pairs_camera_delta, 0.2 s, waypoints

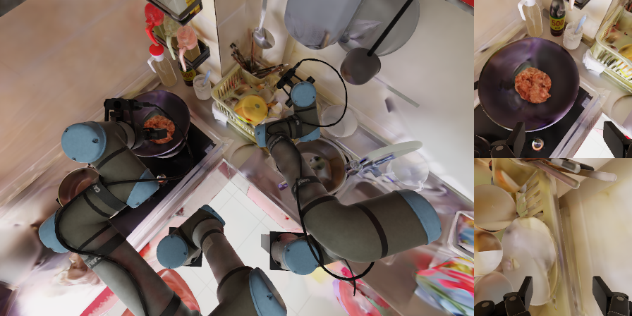R 269 -292 995, 19 -32 93, 64 -68 -37, 71. L -282 -85 725, 2 -20 98, 100 2 -2, 88. Camera 1095, 0 -29 -96

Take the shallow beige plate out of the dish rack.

R: position x=+1 y=-2 z=+2 rotation rx=-0.7 ry=-0.1 rz=+0.7 grip=-41
